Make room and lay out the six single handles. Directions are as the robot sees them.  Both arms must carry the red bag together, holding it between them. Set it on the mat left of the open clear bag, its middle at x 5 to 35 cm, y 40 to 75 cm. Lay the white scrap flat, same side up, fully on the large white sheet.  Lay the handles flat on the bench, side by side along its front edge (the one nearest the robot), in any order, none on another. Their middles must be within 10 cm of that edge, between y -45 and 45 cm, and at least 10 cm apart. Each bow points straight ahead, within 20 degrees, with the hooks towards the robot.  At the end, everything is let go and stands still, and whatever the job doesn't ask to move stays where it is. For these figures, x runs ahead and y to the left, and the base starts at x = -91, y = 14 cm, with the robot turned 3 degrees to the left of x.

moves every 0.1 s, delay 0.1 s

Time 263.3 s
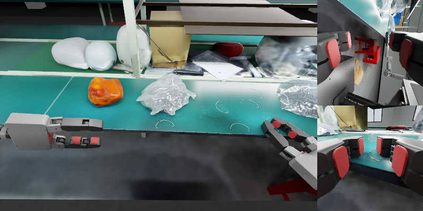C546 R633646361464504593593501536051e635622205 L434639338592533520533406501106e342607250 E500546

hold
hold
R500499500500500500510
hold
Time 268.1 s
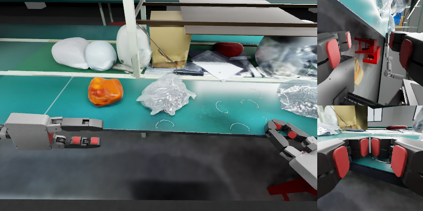C546 R633645361464505593593501536002e635622204 L434639338592533520533406501106e342607250 E500546

hold
hold
hold
hold
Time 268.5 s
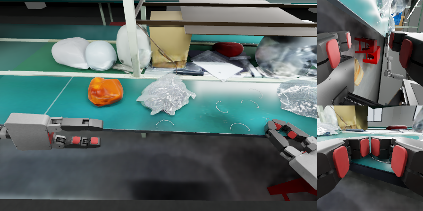C546 R633645361464505593593501536003e635622204 L434639338592533520533406501106e342607250 E500546

hold
hold
hold
hold
hold
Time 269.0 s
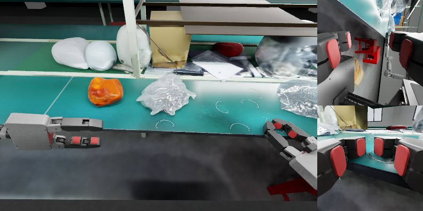C546 R633645361464505593593501536002e635622204 L434639338592533520533406501106e342607250 E500546

hold
hold
hold
hold
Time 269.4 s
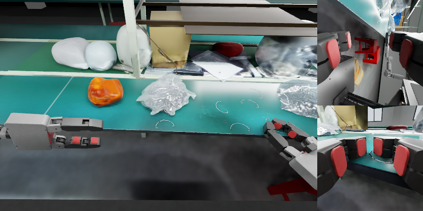C546 R633645361464505593593501536002e635622204 L434639338592533520533406501106e342607250 E500546

hold
hold
hold
hold
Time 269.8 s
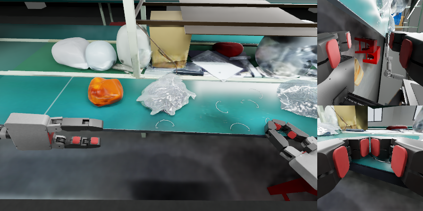C546 R633645361464505593593501536002e635622204 L434639338592533520533406501106e342607250 E500546

hold
hold
hold
hold
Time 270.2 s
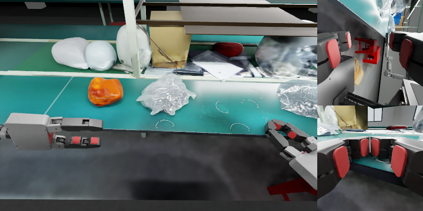C546 R633645361464505593593501536002e635622204 L434639338592533520533406501106e342607250 E500546

hold
hold
hold
hold
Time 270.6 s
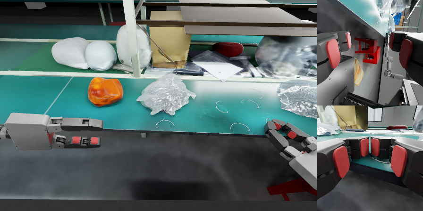C546 R633645361464505593593501536002e635622204 L434639338592533520533406501106e342607250 E500546

hold
hold
hold
hold
